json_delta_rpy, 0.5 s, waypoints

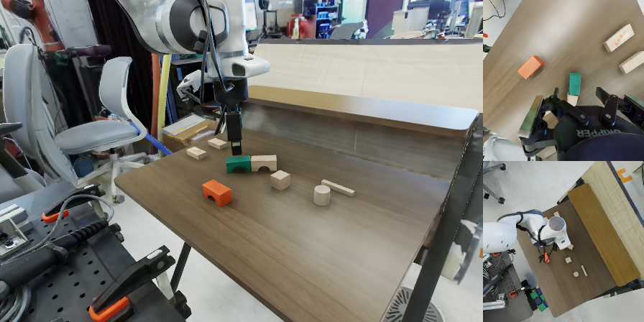R 648 68 62, 0 0 -100, 63 78 0, 89. Camera 282 -396 323, 56 69 -45, 75 -66 -8

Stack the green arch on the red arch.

{"arm": {"position": {"x": 0.5, "y": -1.2, "z": -38.2}, "rotation": {"roll": -0.3, "pitch": 0.0, "yaw": 0.0}}}
